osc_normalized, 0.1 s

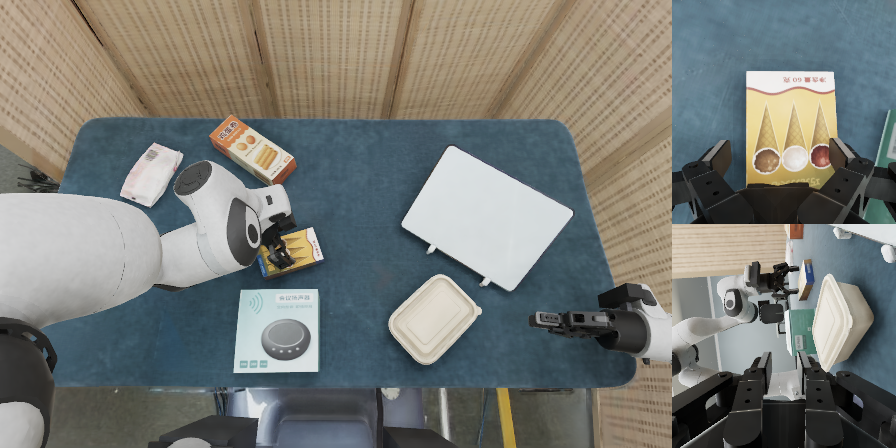R 328 -416 148, 9 99 -10, -7 -9 -99, 24. L 481 103 42, 0 -33 -95, -92 -37 13, 85. Camera 225 -23 839, 37 1 -93, 6 -100 1

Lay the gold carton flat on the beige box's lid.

[0.000, 0.000, 0.000, 0.000, 0.000, 0.000, 0.44, 0.000, 0.000, 0.000, 0.000, 0.000, 0.000, -1.00]
